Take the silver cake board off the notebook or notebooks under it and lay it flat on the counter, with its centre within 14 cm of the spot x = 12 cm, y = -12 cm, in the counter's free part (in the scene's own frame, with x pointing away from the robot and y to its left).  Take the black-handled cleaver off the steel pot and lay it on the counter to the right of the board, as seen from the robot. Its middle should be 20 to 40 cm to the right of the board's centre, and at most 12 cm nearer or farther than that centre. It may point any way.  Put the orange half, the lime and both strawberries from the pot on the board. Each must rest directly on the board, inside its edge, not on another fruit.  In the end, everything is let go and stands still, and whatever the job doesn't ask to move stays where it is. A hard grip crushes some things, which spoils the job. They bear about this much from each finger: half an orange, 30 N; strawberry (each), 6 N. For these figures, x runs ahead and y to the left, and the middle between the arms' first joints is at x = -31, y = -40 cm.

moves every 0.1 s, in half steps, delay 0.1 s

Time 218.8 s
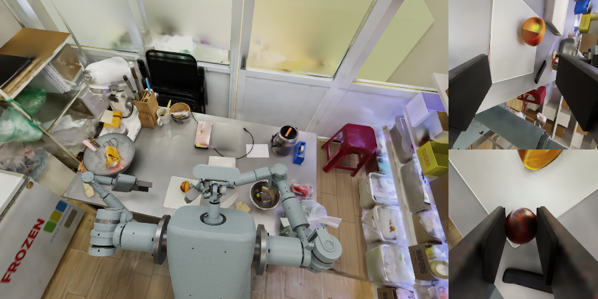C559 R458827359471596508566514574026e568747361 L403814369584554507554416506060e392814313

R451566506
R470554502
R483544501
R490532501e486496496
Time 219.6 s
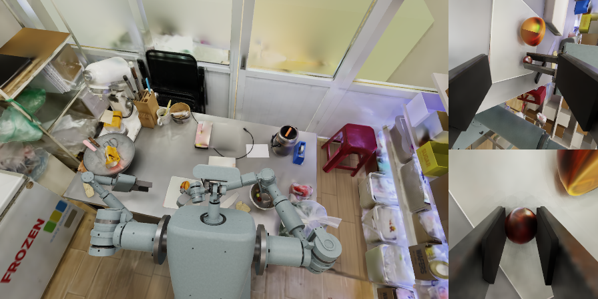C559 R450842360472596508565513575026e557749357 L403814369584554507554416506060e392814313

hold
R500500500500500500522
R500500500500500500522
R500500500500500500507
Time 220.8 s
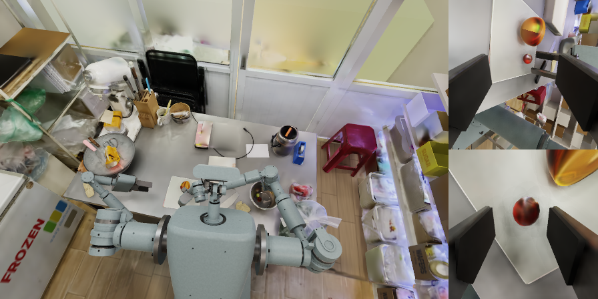C559 R457833359473596508566512574048e565744361 L403814369584554507554416506060e392814313

R613440502495508490500
R618442506495510490500
R621442505495508492500
R620446507495508492500
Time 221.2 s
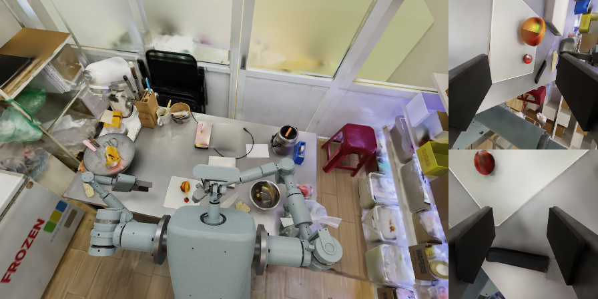C559 R482821359481598506571510570048e583736366 L403814369584554507554416506060e392814313

R625448506495510490500
R625460506497510491500
R630470506497508493500
R629484503497506493500
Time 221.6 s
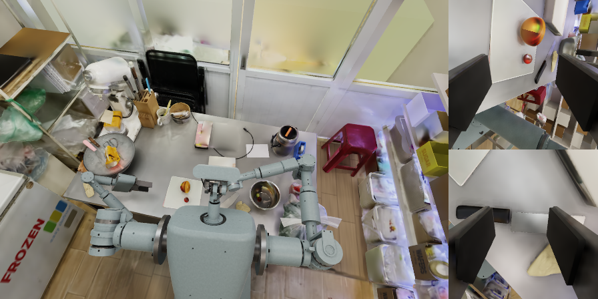C559 R509812360488599503576507564048e605730365 L403814369584554507554416506060e392814313

R631496504498508492500
R634500507495508492500e615518463
R635500505495508492500e617524452
R632502503497508493500
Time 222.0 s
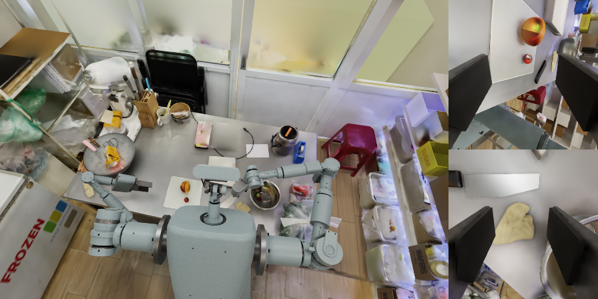C559 R538811361494600502580503561048e629730358 L403814369584554507554416506060e392814313

R634504504497508493500
R612526501497508493500
R587548499499506494500e564546446
R546570499e533564464
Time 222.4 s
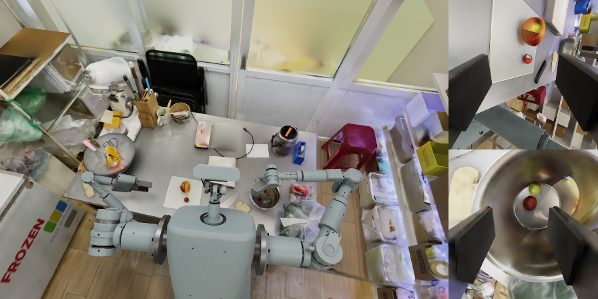C559 R562816361499600501582500557048e646734348 L403814369584554507554416506060e392814313

R509588494
R496566495
R499544494
R499522497
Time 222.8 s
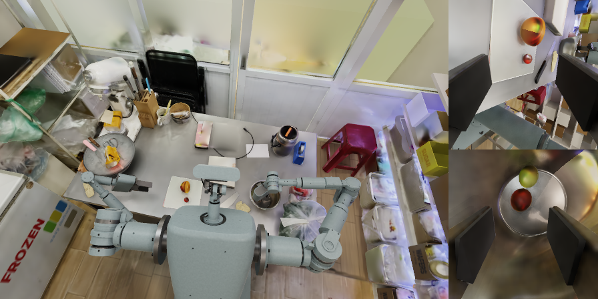C559 R563830361500600500582500557048e649743344 L403814369584554507554416506060e392814313

R498504499
hold
hold
hold
R500514500500500500490
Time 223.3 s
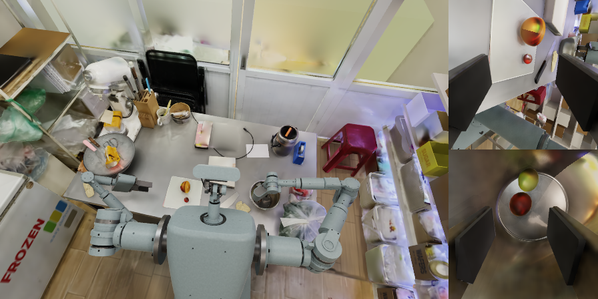C559 R563831361500600501582500557048e648745344 L403814369584554507554416506060e392814313

R497528501500500500490
R498538499
R498542499
R501536498e496500502
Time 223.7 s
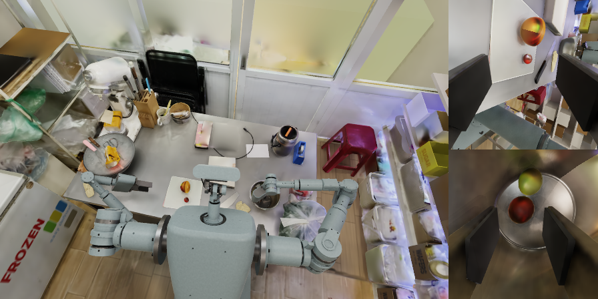C559 R563838361500600501583500556040e648747344 L403814369584554507554416506060e392814313

R501532498e497492505
R502516501
hold
hold
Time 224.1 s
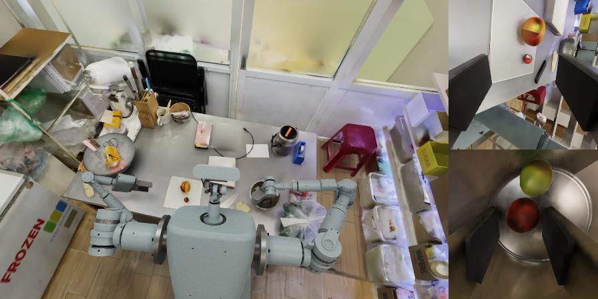C559 R563842360500600500582500557039e647748344 L403814369584554507554416506060e392814313

hold
R500500500500500500495
R500500500500500500495
R500500500500500500495
R500500500500500500495
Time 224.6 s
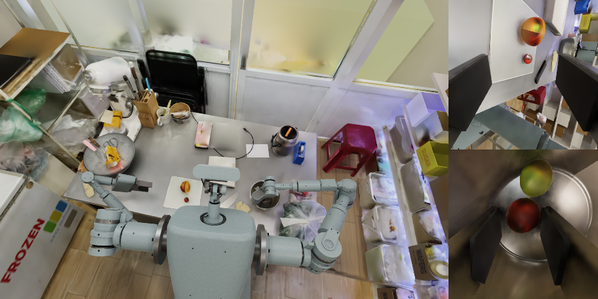C559 R563842360500600500582500557034e647748344 L403814369584554507554416506060e392814313

R500500500500500500495
R500500500500500500495
R500500500500500500495
R500498500500500500495
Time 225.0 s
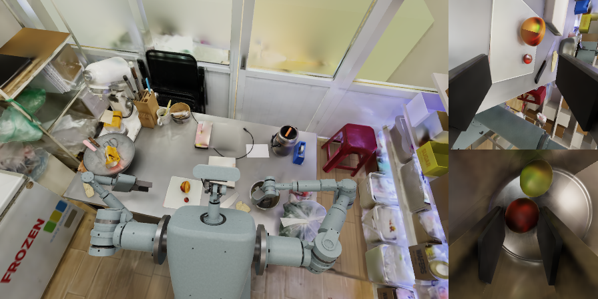C559 R563842360500600500582500557028e647748344 L403814369584554507554416506060e392814313

hold
hold
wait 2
R500484500
R500468500
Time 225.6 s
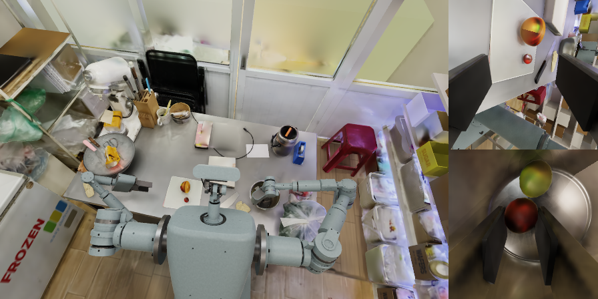C559 R562841361500600500582500557026e647746345 L403814369584554507554416506060e392814313

R499438502
R499416502
R490400505
R484392506
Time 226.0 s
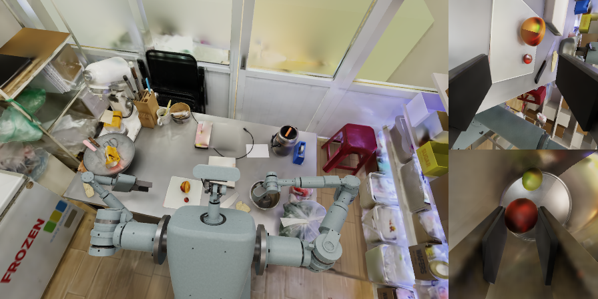C559 R562825360500600499583500556026e647739346 L403814369584554507554416506060e392814313

R484418506
R488450504e494492506
R494478501e497508501
R496496499
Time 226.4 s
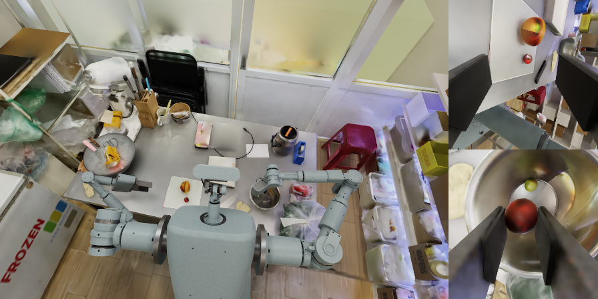C559 R559812361499600501582500557026e646733349 L403814369584554507554416506060e392814313

hold
hold
R486500503
R472500503
R439500506501500503500
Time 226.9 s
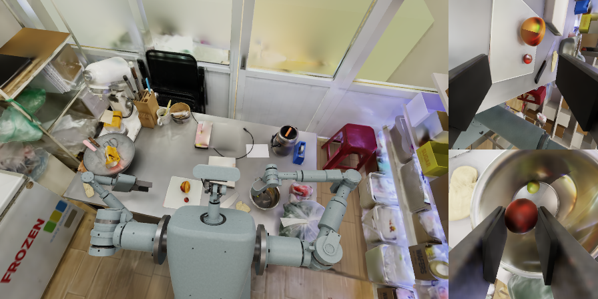C559 R557812362500600500582500557026e641734351 L403814369584554507554416506060e392814313

R411500511501500506500e429522539
R390500514501498506500e407524544
R377500513
R373502512501498506500
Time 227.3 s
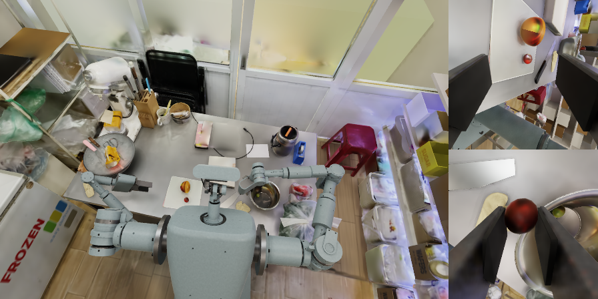C559 R535813364497600501582502557026e625737359 L403814369584554507554416506060e392814313

R371504511503498507500
R377510513
R375516512501498506500
R378524511501498506500e393524506
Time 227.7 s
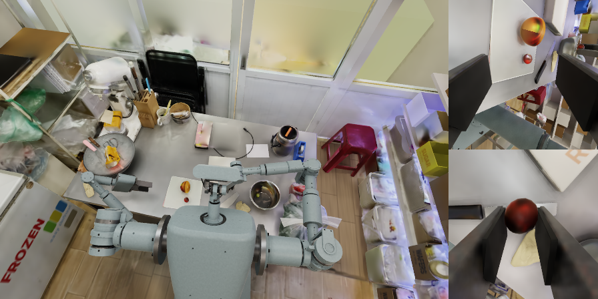C559 R507814368492600502582505557026e601738365 L403814369584554507554416506060e392814313

R378530511501498503500
R377534508501500506500
R381536510
R394542509501498503500
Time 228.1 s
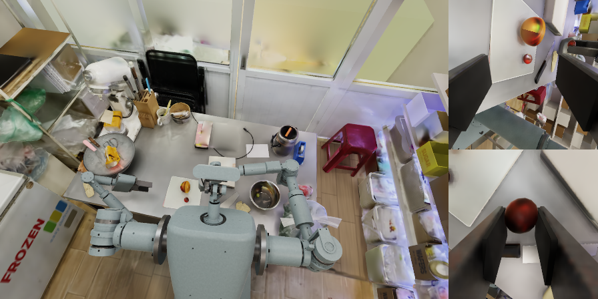C559 R482821371489599503582507556026e579742364 L403814369584554507554416506060e392814313

R401546509501498506500
R433560507
R461568501e453514484
R481558500e471504490
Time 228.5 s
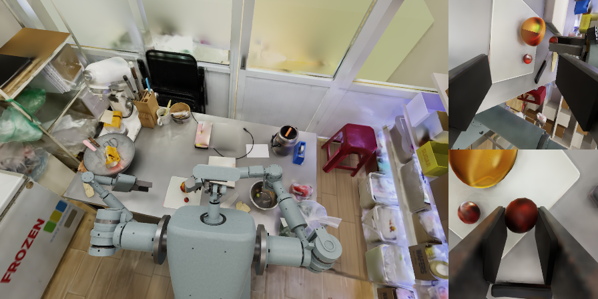C559 R466834373486599503582510557026e564746360 L403814369584554507554416506060e392814313

R496542502
R497532501
R498526499
R498514499e493494500
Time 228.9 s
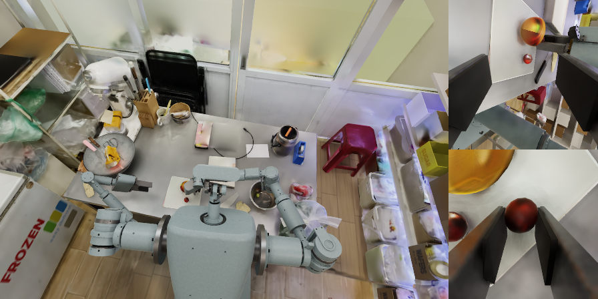C559 R465841373486599504582509557026e561748359 L403814369584554507554416506060e392814313

Re494488501
hold
hold
hold
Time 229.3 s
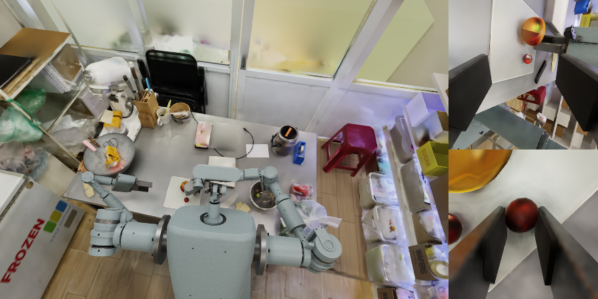C559 R465842373487599503582509557026e561747359 L403814369584554507554416506060e392814313

R500500500500500500523
R500500500500500500523
R500500500500500500508
hold
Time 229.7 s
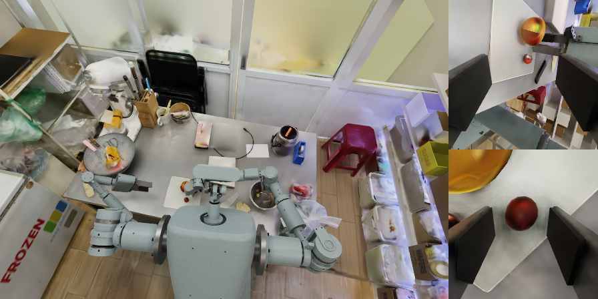C559 R465842373487599503582509557049e561747359 L403814369584554507554416506060e392814313

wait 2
R503484499
R504470501
R522458500500510500500
R540452497498518499500
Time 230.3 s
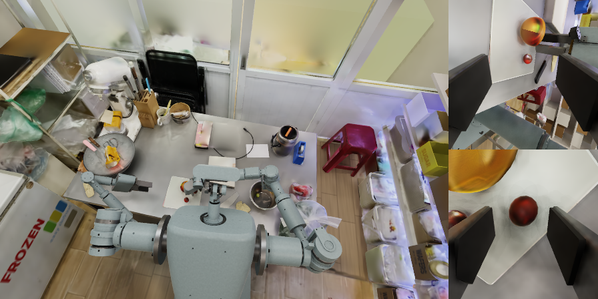C559 R467837372486599503583509554049e563745361 L403814369584554507554416506060e392814313

R550456497496544499500
R554462497493572500500
R565462495493578500500
R574460496493576500500
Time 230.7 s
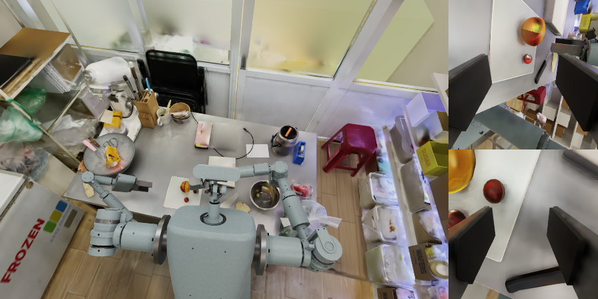C559 R479828371489599504599510510049e574741364 L403814369584554507554416506060e392814313

R576460497490576501500
R577458495491578499500
R577460495493576500500
R578460494493576500500
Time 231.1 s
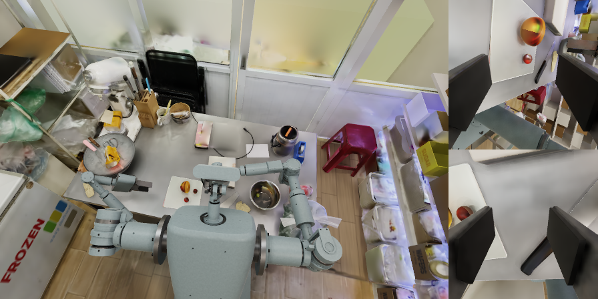C559 R496819370492600503587509452049e589740365 L403814369584554507554416506060e392814313

R579466497493578500500
R579472497493578500500
R595478493494578498500
R608482492496578499500
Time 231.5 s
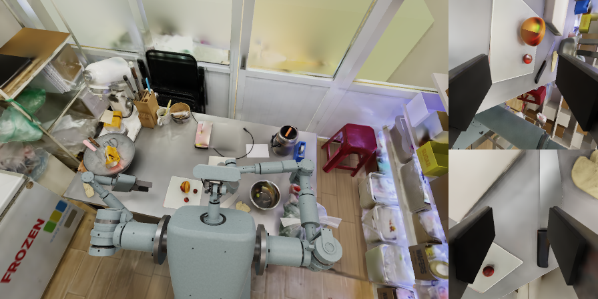C559 R514812369494600502543504410049e606739364 L403814369584554507554416506060e392814313

R615490492497578498500
R618498491497578498500
R615502492497578498500
R619502494497580498500
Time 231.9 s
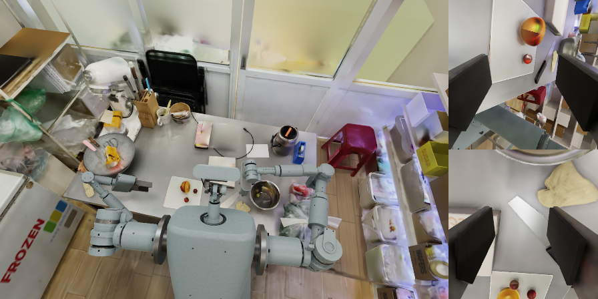C559 R539811367497600502484501401049e627741357 L403814369584554507554416506060e392814313

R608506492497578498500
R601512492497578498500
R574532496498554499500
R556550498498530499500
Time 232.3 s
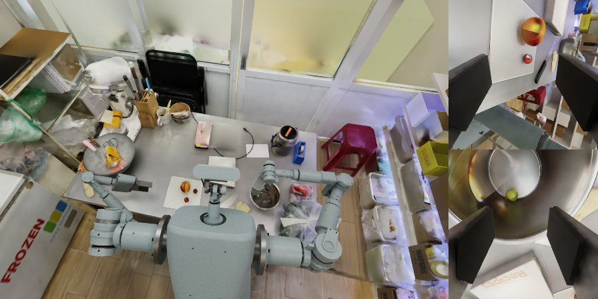C559 R560814366499600501436501423049e643745348 L403814369584554507554416506060e392814313

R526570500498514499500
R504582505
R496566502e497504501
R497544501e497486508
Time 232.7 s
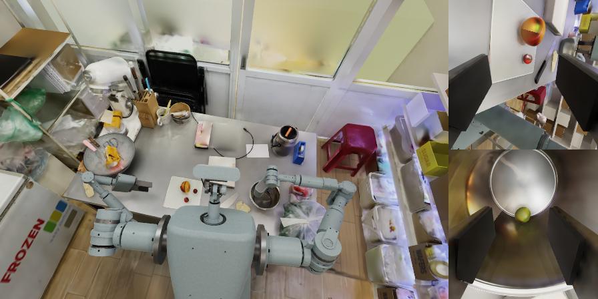C559 R562830366499600500432499427049e647750343 L403814369584554507554416506060e392814313

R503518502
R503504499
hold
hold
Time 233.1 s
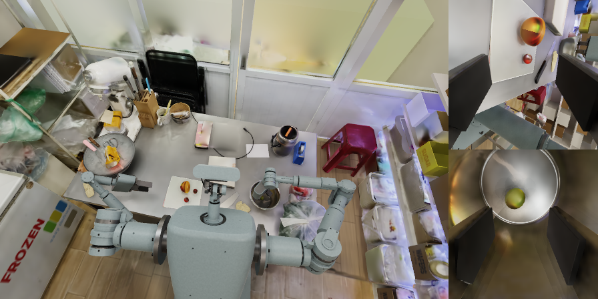C559 R562832366500600500432500427049e647750344 L403814369584554507554416506060e392814313

R507506500500500500486
R514514497500500500486
R518524495500500500495
R519532493e514488493
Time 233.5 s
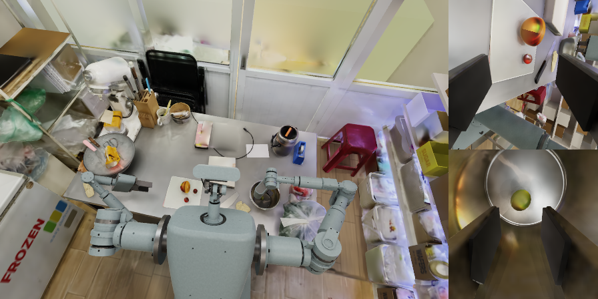C559 R564834367500600501431500428036e648749343 L403814369584554507554416506060e392814313

R512536493e507484500
R508534498
R503528499
R502522501
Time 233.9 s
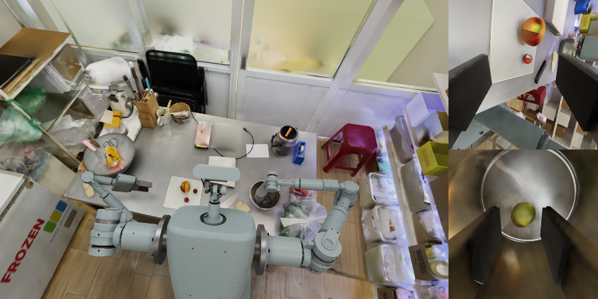C559 R566841366499600501431500427036e649749342 L403814369584554507554416506060e392814313

R501512498e497488508
Re499482509
hold
hold
